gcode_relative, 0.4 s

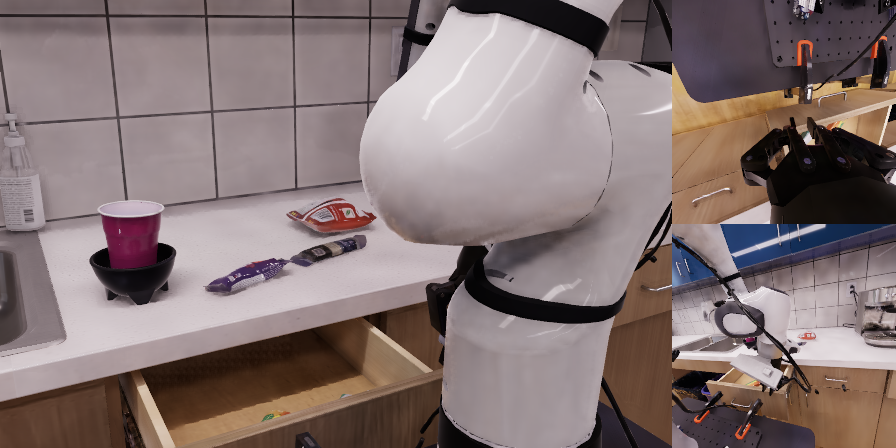R 249 -145 180, 3 27 -96, 12 96 27, 27. Camera -309 310 568, 85 -44 -29, -46 -89 0

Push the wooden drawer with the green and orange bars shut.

G91 G1 X13.8 Y0.3 Z-32.5 A2.1 B-4.6 C0.0 S28.0
